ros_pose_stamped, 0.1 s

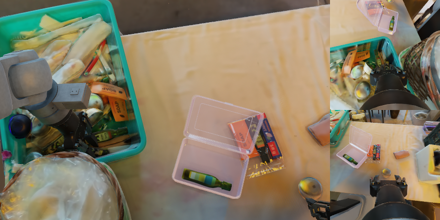R 251 -321 55, 43 7 -90, 17 -99 0, 73. L 408 180 29, -22 -27 -94, -96 20 17, 26. Camera 116 42 975, 37 -4 -93, -10 -100 0
right_pose: {position: {x: 0.2515, y: -0.3214, z: 0.0545}, orientation: {x: -0.971, y: -0.084, z: -0.224, w: 0.018}}
right_gripper: {position: 0.0732}
left_pose: {position: {x: 0.4079, y: 0.1802, z: 0.0287}, orientation: {x: 0.633, y: -0.754, z: 0.032, w: 0.176}}
left_gripper: {position: 0.0265}

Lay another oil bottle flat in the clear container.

right_pose: {position: {x: 0.2515, y: -0.3215, z: 0.0545}, orientation: {x: -0.971, y: -0.084, z: -0.224, w: 0.017}}
right_gripper: {position: 0.0739}
left_pose: {position: {x: 0.4141, y: 0.1784, z: 0.0546}, orientation: {x: 0.633, y: -0.753, z: 0.034, w: 0.176}}
left_gripper: {position: 0.0000}
